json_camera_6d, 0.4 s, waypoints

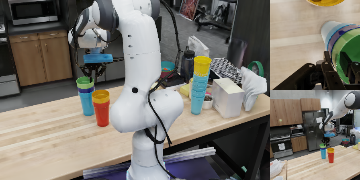R -219 -49 1408, -8 87 48, -95 8 -29, 23. Camera 867, -1 -86 -51
{"arm": {"position": [-0.219, -0.049, 1.408], "rotation": [0.292, 0.480, -0.827, -0.953, 0.076, -0.292], "gripper": 0.023}}

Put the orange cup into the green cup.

{"arm": {"position": [-0.206, -0.072, 1.377], "rotation": [0.292, 0.479, -0.828, -0.953, 0.077, -0.292], "gripper": 0.032}}
